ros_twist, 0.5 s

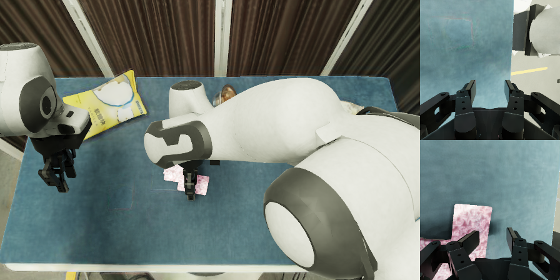R 338 72 24, -50 -3 -87, -87 -4 50, 42. L 307 365 169, -50 -2 -87, -87 -4 50, 42. Camera 121 0 901, 39 3 -92, 6 -100 -1

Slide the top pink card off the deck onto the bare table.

right_twist: {linear: {x: -0.004, y: -0.128, z: -0.002}, angular: {x: 0.00, y: 0.00, z: 0.00}}
right_gripper: {position: 0.042}
left_twist: {linear: {x: 0.000, y: 0.000, z: 0.000}, angular: {x: 0.00, y: 0.00, z: 0.00}}
left_gripper: {position: 0.042}
